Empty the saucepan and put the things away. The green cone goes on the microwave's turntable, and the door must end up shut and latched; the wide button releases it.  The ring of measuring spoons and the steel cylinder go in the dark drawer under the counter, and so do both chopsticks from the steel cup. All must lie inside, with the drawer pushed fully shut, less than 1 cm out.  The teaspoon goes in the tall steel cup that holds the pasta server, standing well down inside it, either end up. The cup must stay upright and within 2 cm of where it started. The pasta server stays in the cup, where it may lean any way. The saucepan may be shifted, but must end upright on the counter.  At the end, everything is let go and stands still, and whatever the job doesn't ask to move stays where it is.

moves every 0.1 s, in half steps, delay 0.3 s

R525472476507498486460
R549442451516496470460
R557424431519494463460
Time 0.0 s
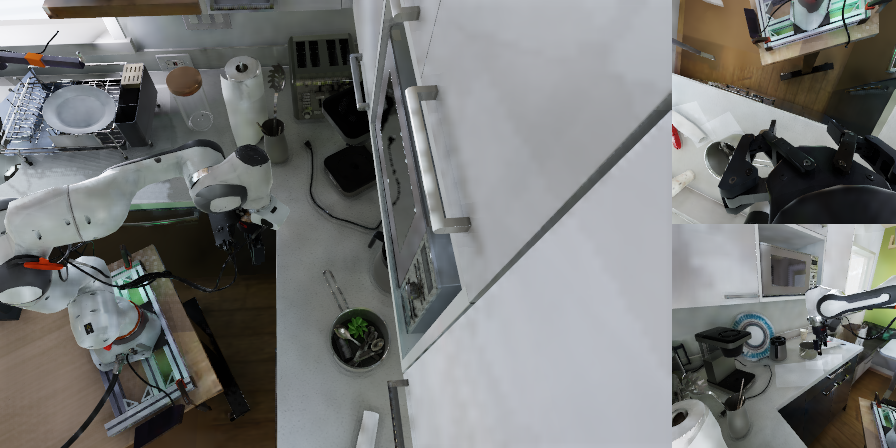C563 R444772367487597478466517593088e341696335

R551434435517494465460
R558444447516496466460
R560440441518496466460
R556432439518494466460
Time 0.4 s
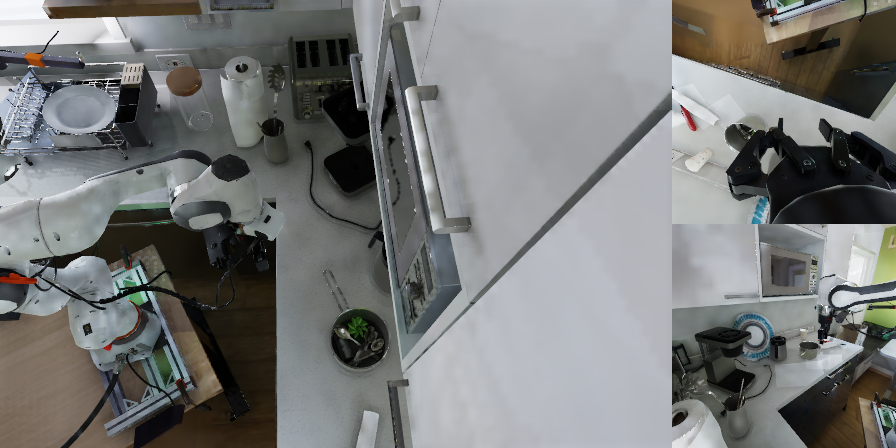C563 R456758356511599490467513593056e333697330

R555432445518494466463
R556436446518494466472
R557436445518494466481
R556436444517494465490
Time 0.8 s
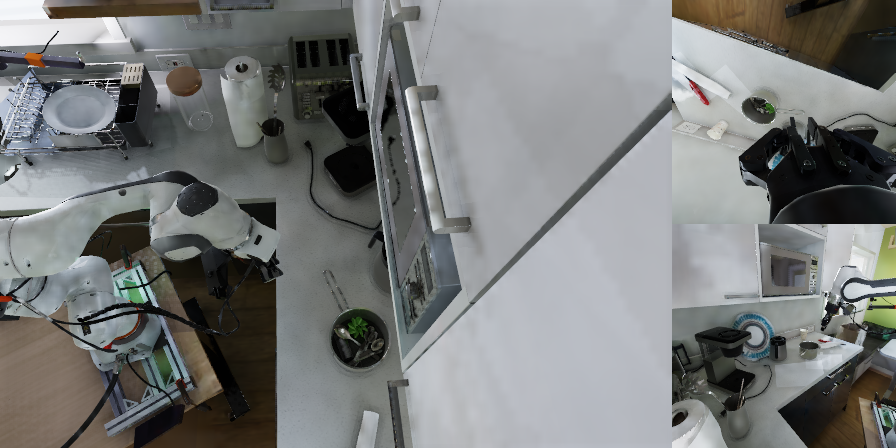C563 R469743343536593503467510594019e327698326

R557434448517494465500
R557434448520494465500
R557432445518494466500
R559430444518494466500
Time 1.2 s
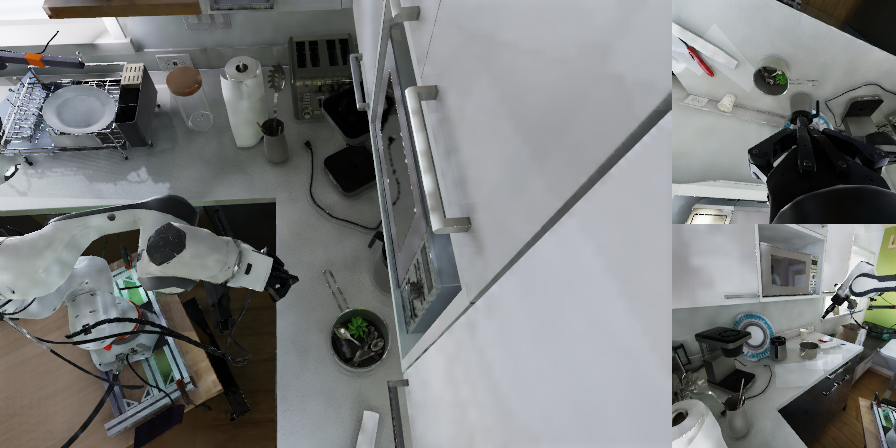C563 R481729331558580515466507594000e325699321

R560430446518494466500
R562432445517494465500
R561430443517494465500
R559430444519494463500
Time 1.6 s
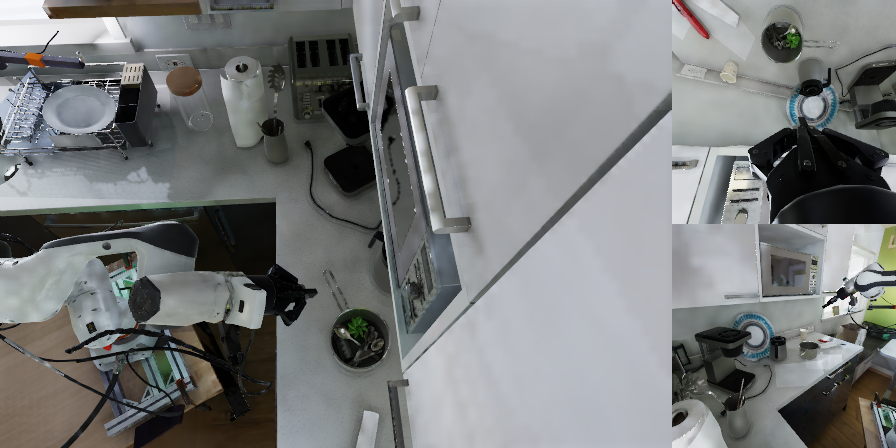C563 R493714319575560527464503593000e329700314

R561430443519494463500
R559430444517494465500
R559428444517492465500
R536454467510494479500
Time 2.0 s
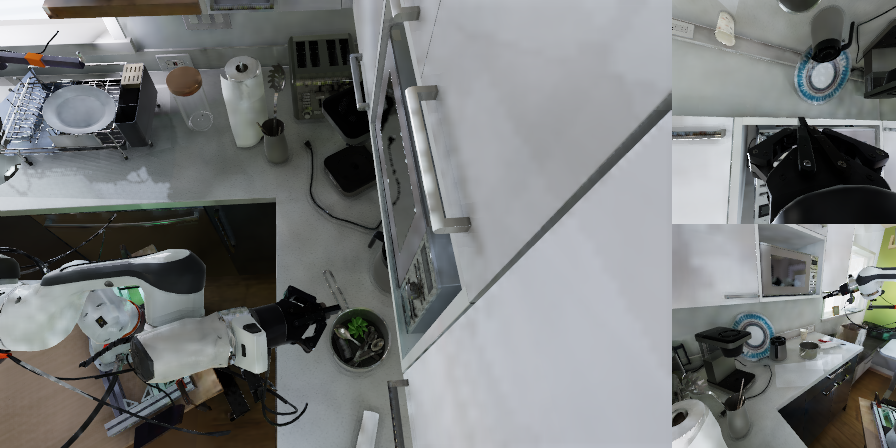C563 R505700306587534536462500592000e337703304

R512488490506498494500
R498500504
hold
hold
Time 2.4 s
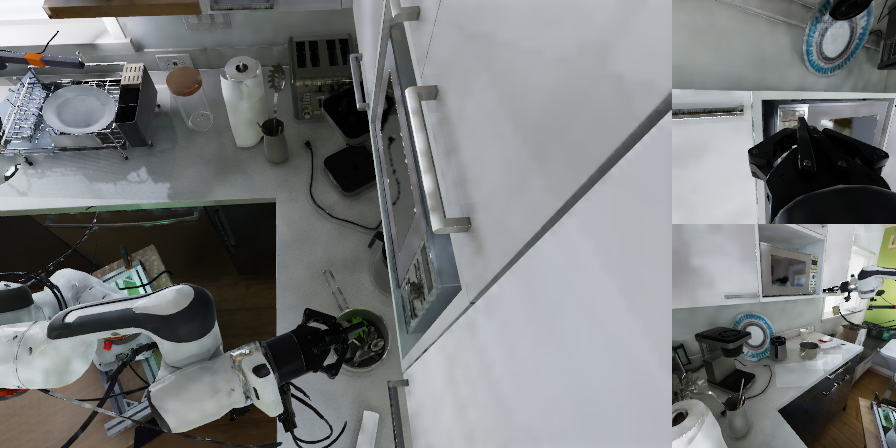C563 R513691299589517541458499591000e344707295

hold
hold
hold
R527496511
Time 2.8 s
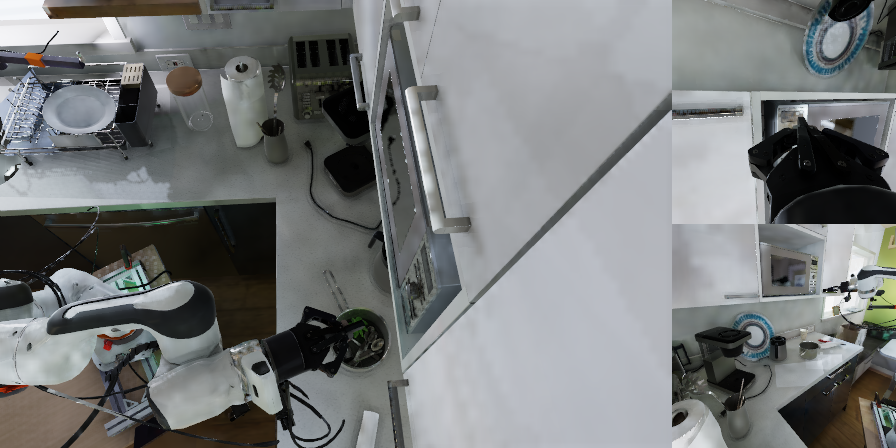C563 R513691299590518540459499591000e345707296

R555492521
R570492526
R558492519
R542496506
R535498503
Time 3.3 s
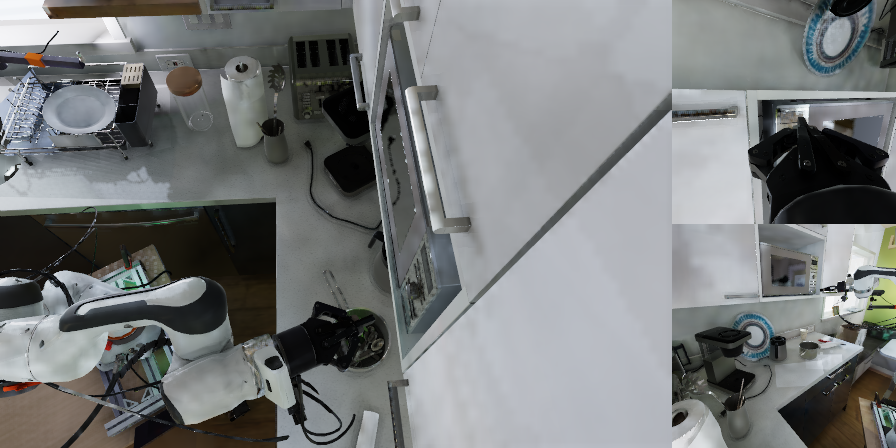C563 R521690303590518541459499591000e351707297

R529498507
R521496506
R517498501
R516500499
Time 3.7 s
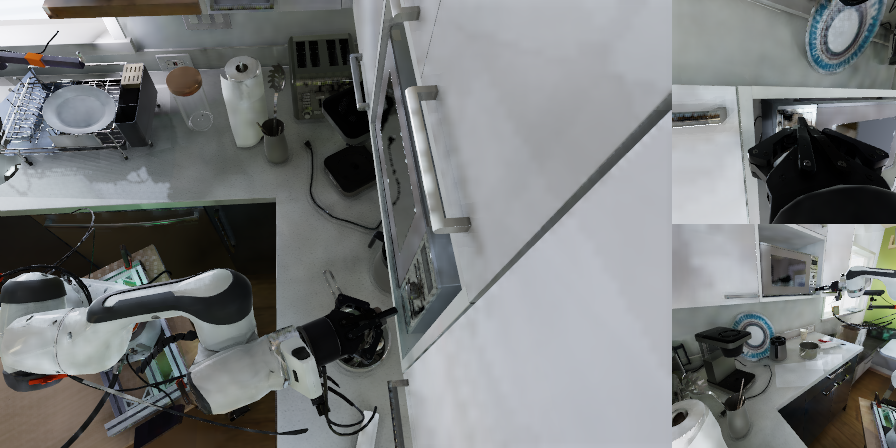C563 R529689305590517541459498591000e360707299

R516500502
R514498500
R516498499
R513500498
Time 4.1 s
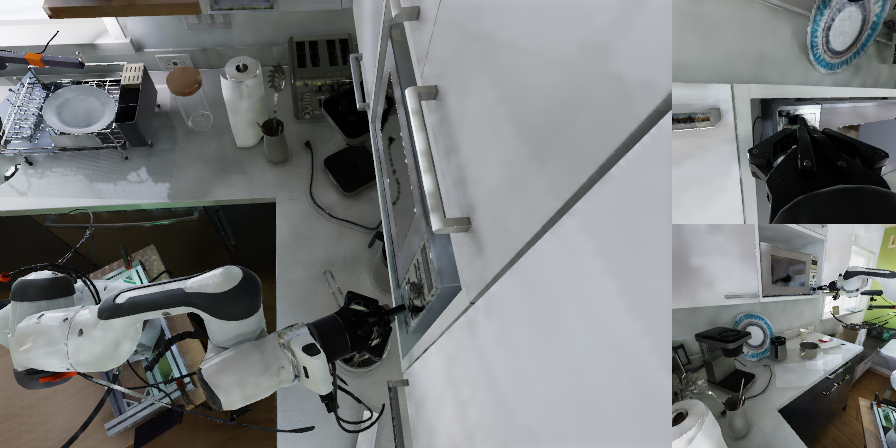C563 R532689306590517541459499591000e363708300

R508500497
hold
hold
hold
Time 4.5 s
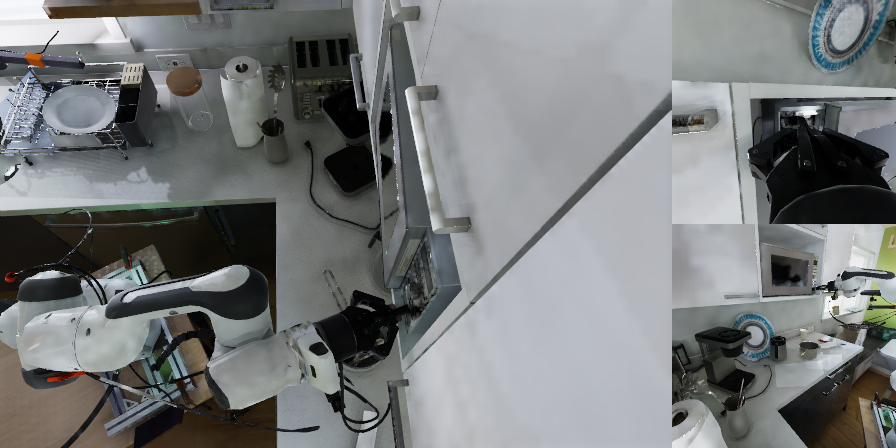C563 R534689306590517541459498591000e366708300

hold
R486498507
R468498514
R463498524500498500500
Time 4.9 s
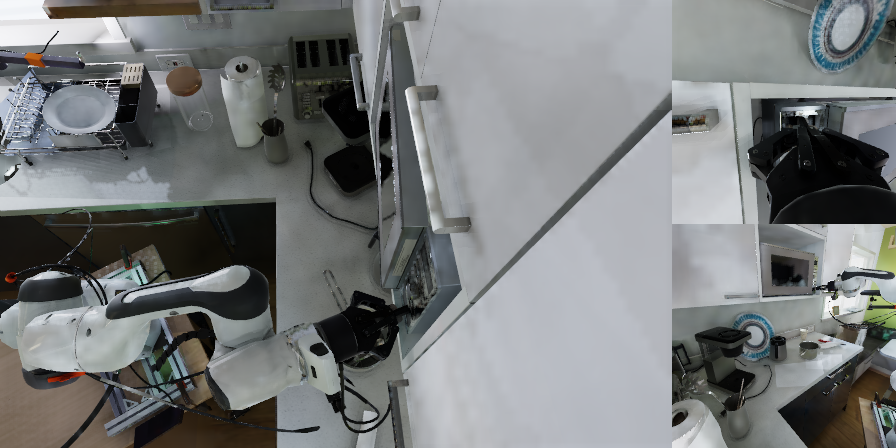C563 R534689305590518541459499591000e365708300

R469502530497494499500
R487502538499490498500
R493500536500488500500
R498500530500492500500
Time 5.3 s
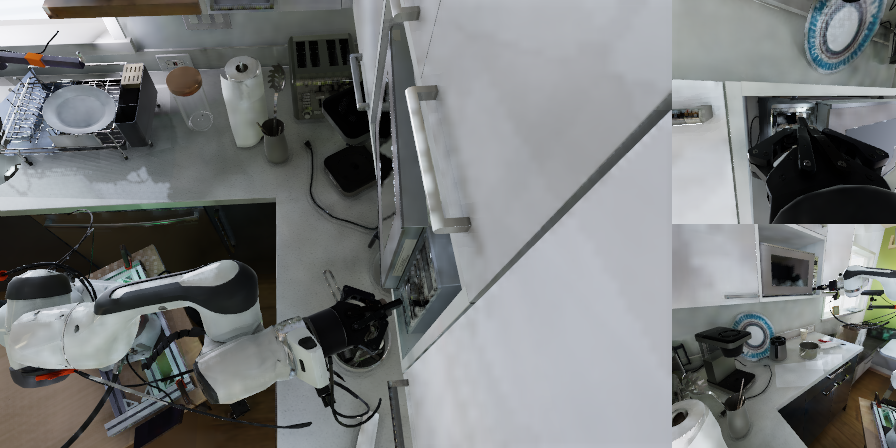C563 R529688310589518542457499590000e361707301

R500498522
R480502513500496500500
R458502513500492500500
R445502515500488500500
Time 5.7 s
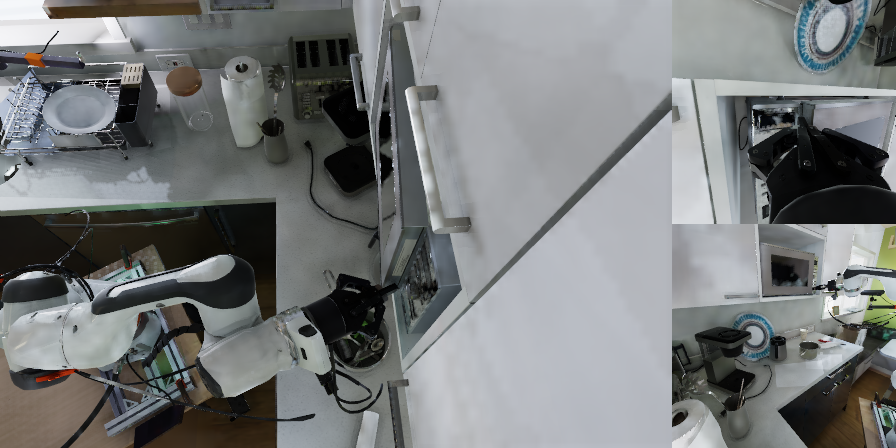C563 R528688315587518547453499588000e359707299

R448502515500488500500
R452502518500488500500
R449502517498488501500
R450502519498488501500
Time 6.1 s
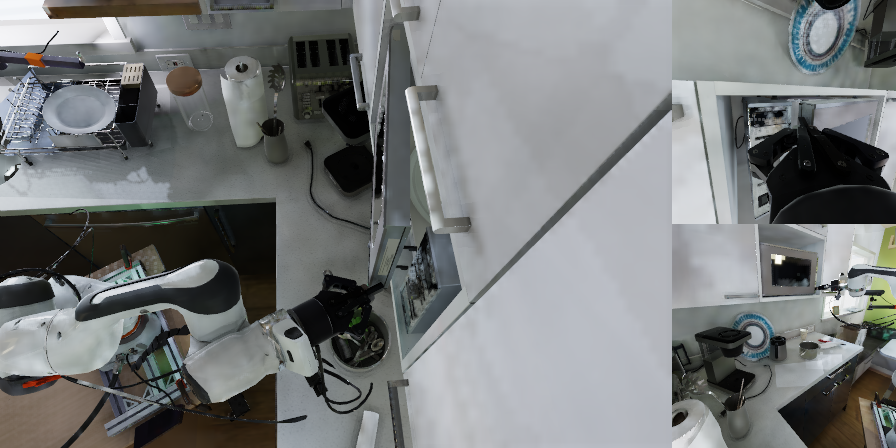C563 R520688316584517551448499585000e353707297

R451502520500490500500
R451502520500490500500
R449502521499488498500
R469502504498492501500
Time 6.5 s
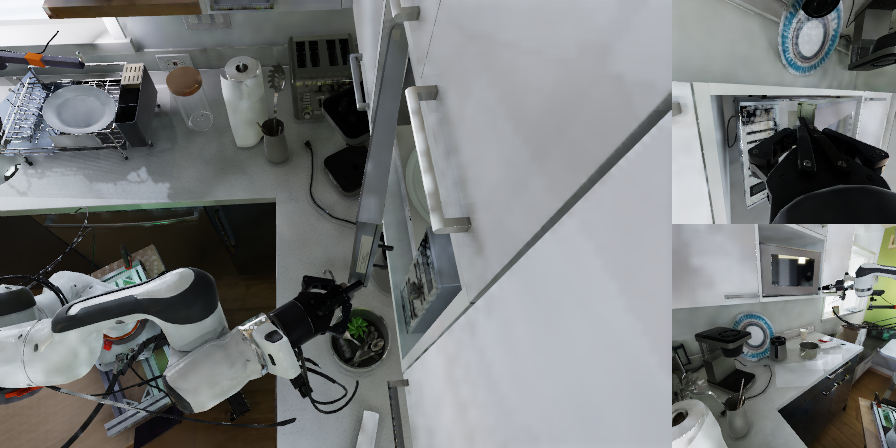C563 R510688317580518557442499582000e345709293

R491502487
R523502480
R542500487
R552500506
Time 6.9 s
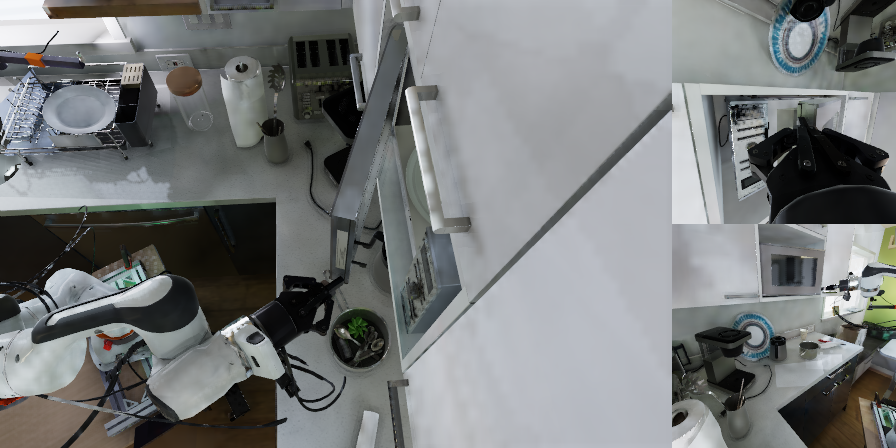C563 R504688317577518561438499579000e342710290

R548498518
R500498529
R460498534
R429502530498504501500
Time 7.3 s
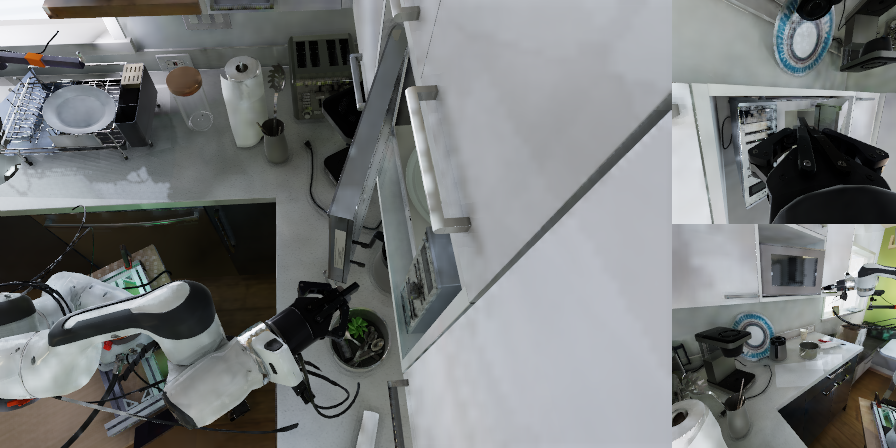C563 R513689317577518561438499578000e346710291

R425504528
R428504529498504504500
R456504517
R457504519
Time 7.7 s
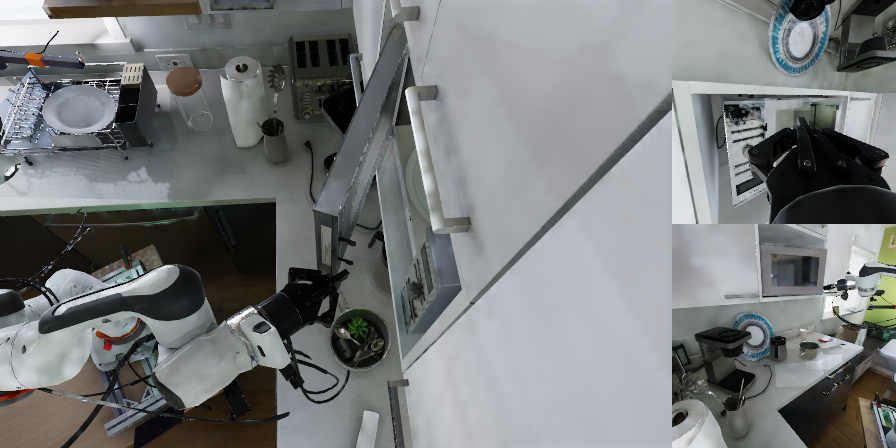C563 R502688323578518560439499579000e340709292

R451504528498502501500
R431506534497504502500
R454506521498504504500
R461506524498504504500
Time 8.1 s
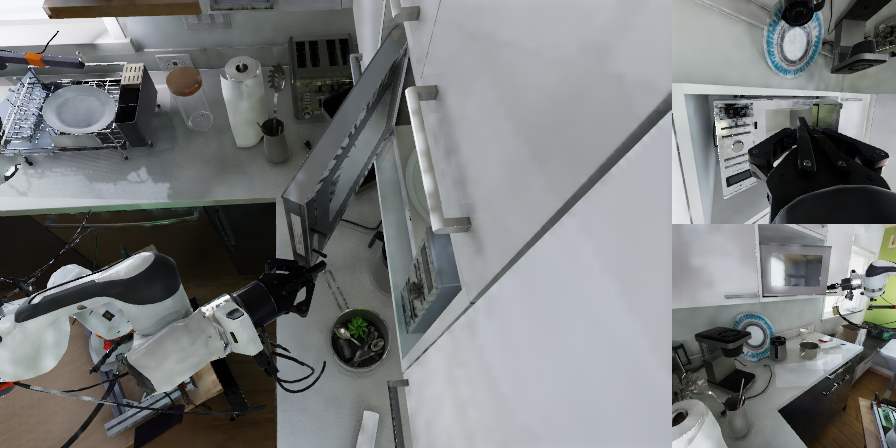C563 R493688328578520559440499580000e330709294

R454504533496504505500
R435504543494506506500
R458506523496504505500
R464508526498502504500
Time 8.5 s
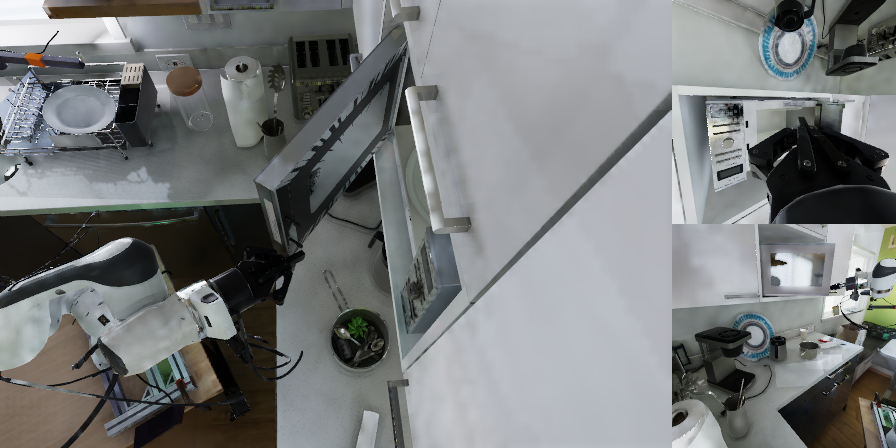C563 R483688333579523557442499581000e320710296

R459508536497502507500
R439506550496504508500
R461506528496504505500
R468506528496504505500
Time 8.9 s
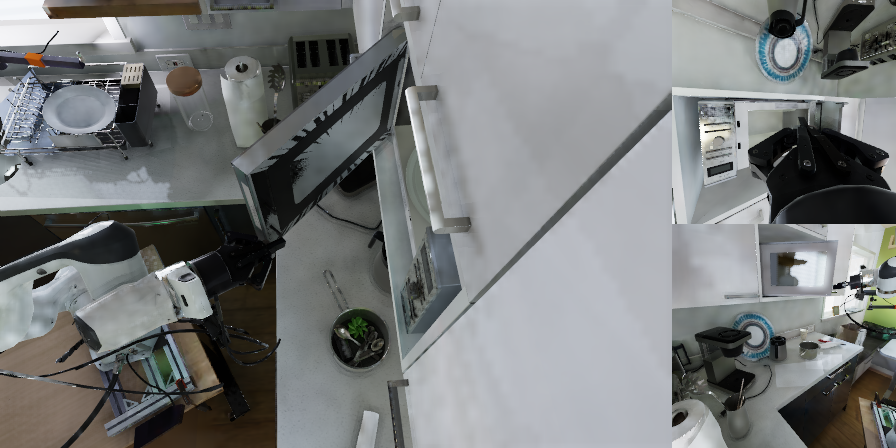C563 R473688340579526555443499582000e312711300

R464508540497504507500
R448506556494506509500
R465508530496504505500
R474508529496502505500
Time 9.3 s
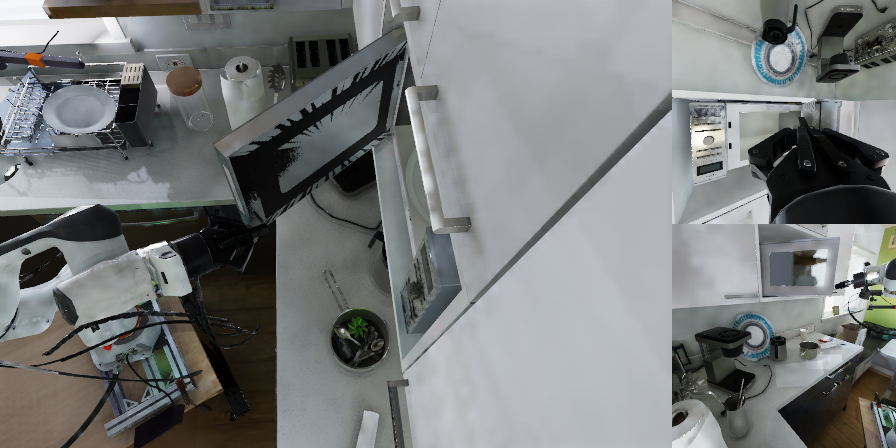C563 R465687348580530552445499584000e304712305

R468508543497502507500
R454506561496504508500
R472506533496506505500
R478510532497504507500
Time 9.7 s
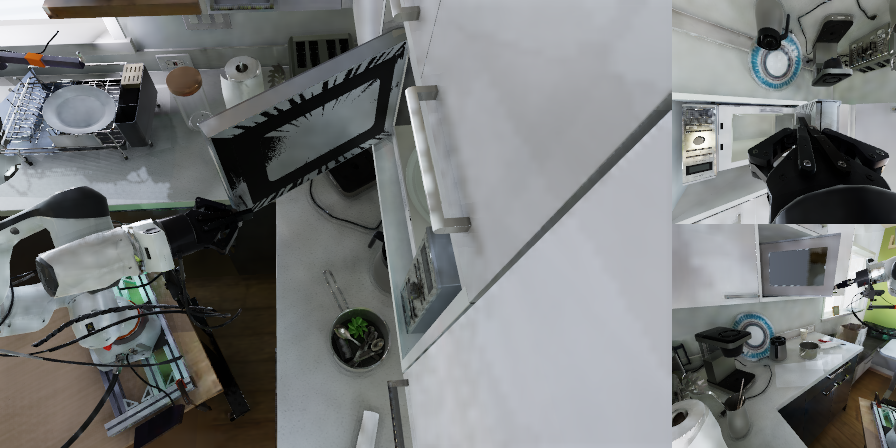C563 R457688357579535550447499585000e299713310

R475508545496504508500
R462504566494504509500
R477504537496504505500
R484508534497504507500
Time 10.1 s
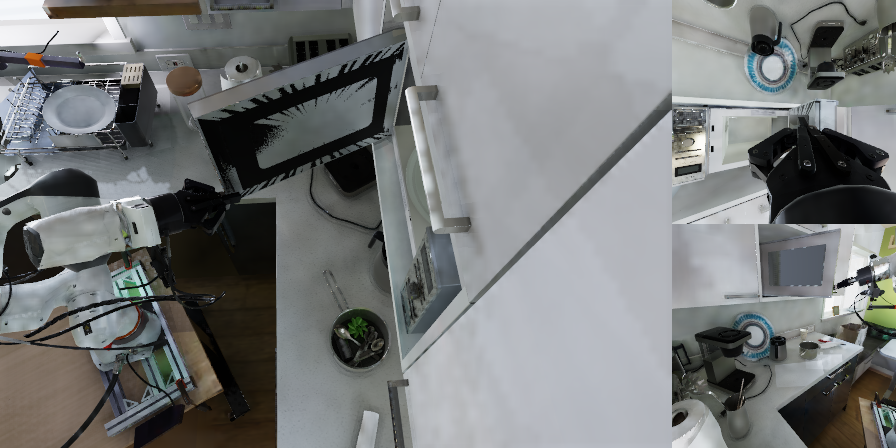C563 R450688366579539548449499586000e294715315

R482508548497502507500
R471506572494504509500
R485504539496504505500
R489506534497504507500
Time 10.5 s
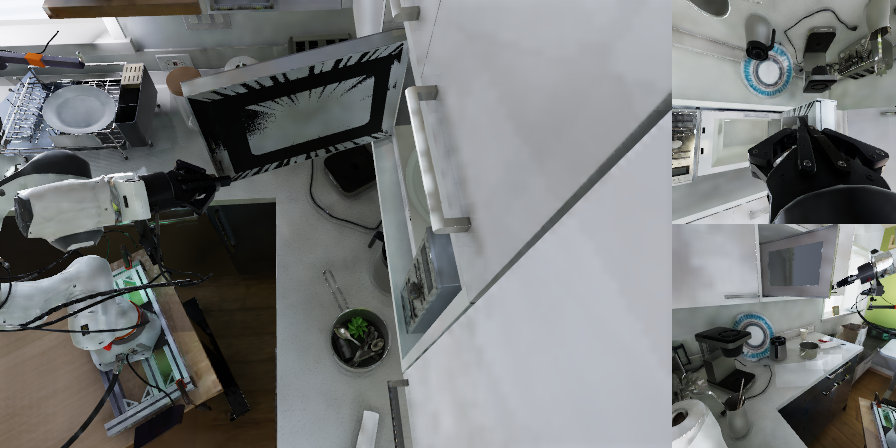C563 R445688376578543545450499587000e292715320

R487508549497502509500
R478506575495502511500
R490504543496504505500
R508516487496502508500
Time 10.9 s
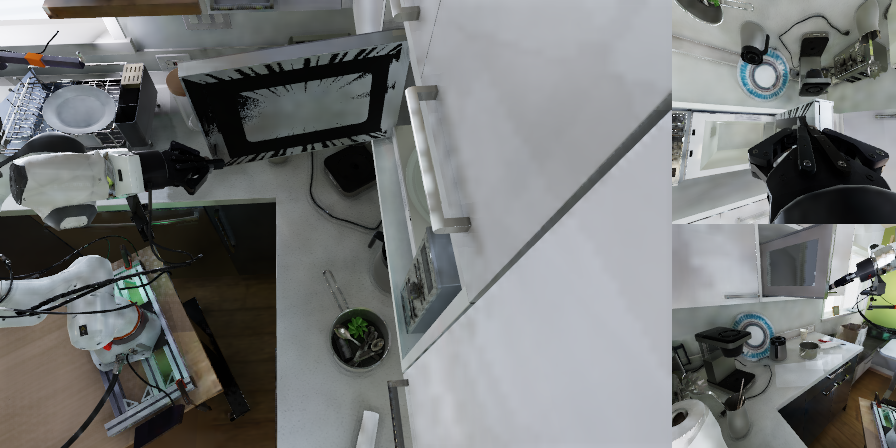C563 R440688386577547543452499587000e291715324

R518524455495502511500
R516524458494500509500
R509514485
R507516488498500504500
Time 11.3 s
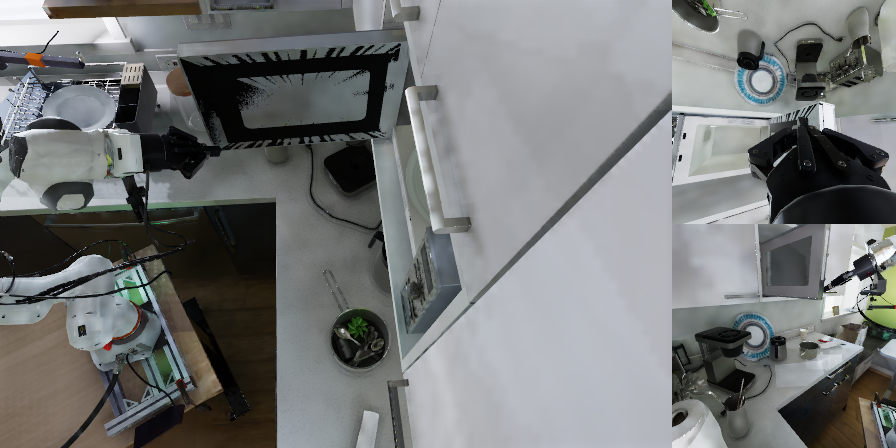C563 R440690387575553540453499588000e292714327

R509516482499502506500
R510516479497502507500
R507512486
R507510488
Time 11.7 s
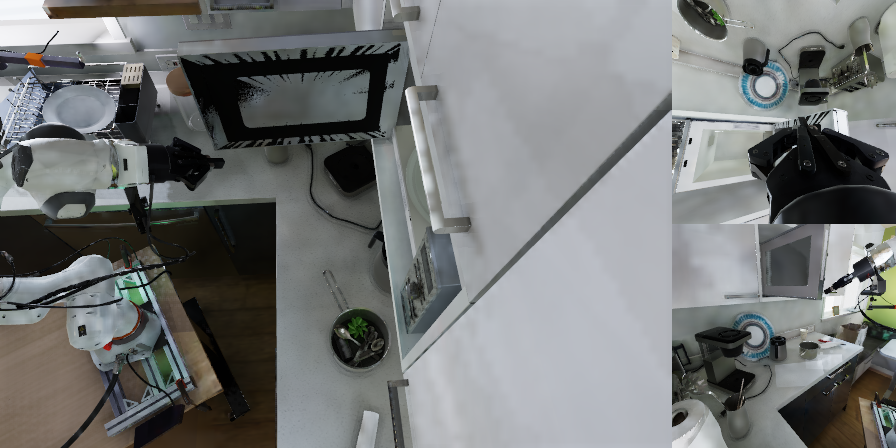C563 R441692383574555539454499589000e292713326

R507512486498500504500
R507514486
R507512488496500505500
R506510494
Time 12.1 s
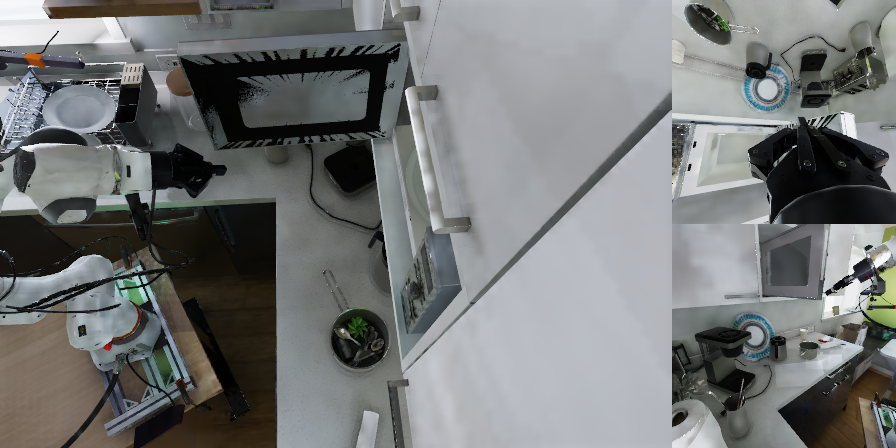C563 R442693380573557538454499589000e293713325

R503506498
R504506499
R503506501
R503508501
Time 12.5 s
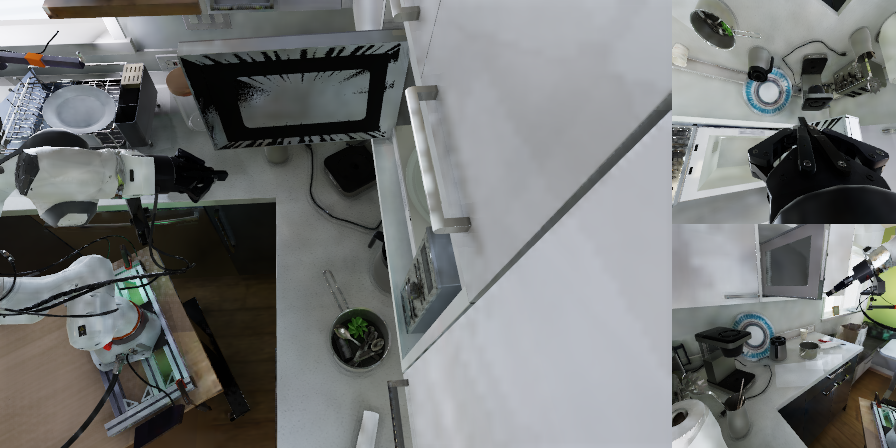C563 R442694378572559538454499589000e294713325

R503508501
R504504499
R502502499
hold
hold
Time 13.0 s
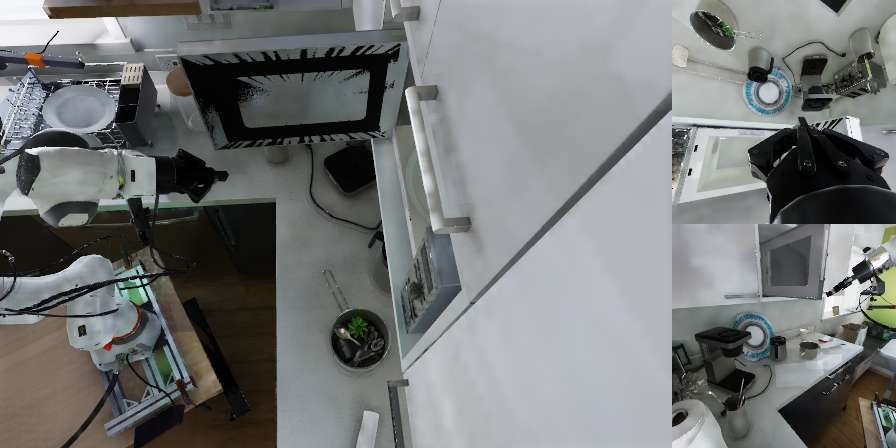C563 R443694378571559537454499589000e294712325

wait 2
R506502498e504496502
R526510492495500503500e518486509
R554524481488498508500e542470520
R584538468483498514500e568454530
R602548454481496518500e589450533
R611562443479494519500e603450533
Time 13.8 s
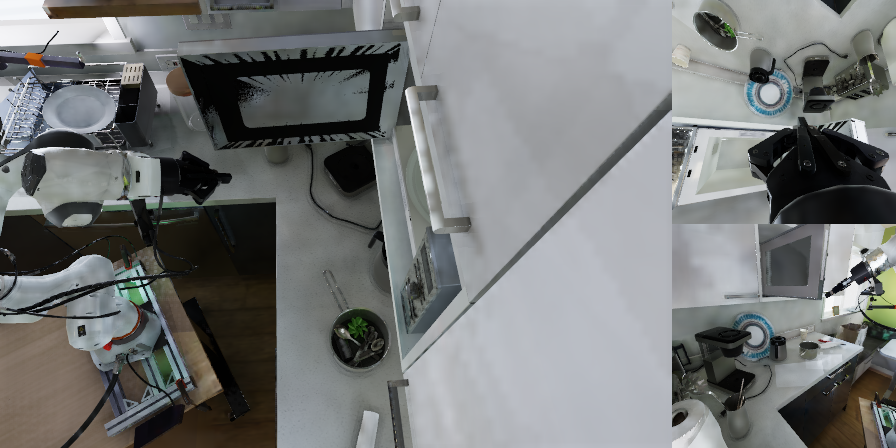C563 R448697377570562535454502589000e299709328

R620578428478494522500e618456530
R626594414478492524500e634464524
R624606401479490526500e647474516
R616618390482490527500e650488506
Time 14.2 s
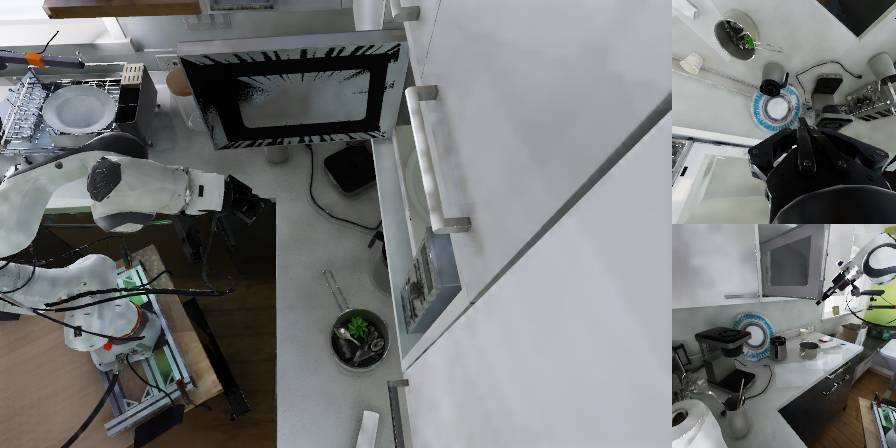C563 R471712364559576526450509586000e319701334

R602628382483490528500e648502496
R586634381485488529500e643514487
R571632383490488528500e633526479
R553626388494488523500e615534474
